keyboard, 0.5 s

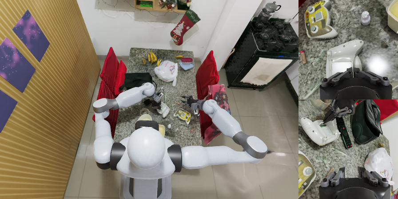R 288 1134 670, -48 63 61, -8 -72 68, 31. L 115 1245 625, 36 93 -9, -71 21 -67, 3. Camera 1306, 1 86 50, 100 -2 0

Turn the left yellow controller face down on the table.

R> d2 f26 w15 k16 e11 l7 x1 L> f2 s1 x3
